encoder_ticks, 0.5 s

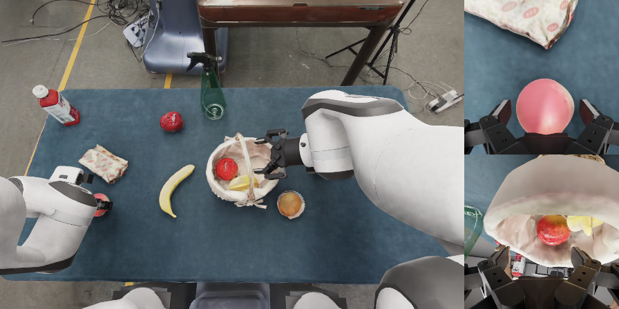R joints 15 3 -12 -148 81 127 -18, 437 -80 144, 14 79 -60, -99 6 -14, 80. L joints 19 3 2 -166 -50 176 32, 308 428 44, 16 1 -99, -11 -99 -3, 85. Camera 138 -35 852, 39 4 -92, 2 -100 -3
2220,2087,1914,368,2965,3497,1839,80,2263,2080,2069,162,1481,4053,2411,85

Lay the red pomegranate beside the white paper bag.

2219,2087,1914,368,2965,3497,1840,80,2264,2067,2074,155,1503,4049,2395,85
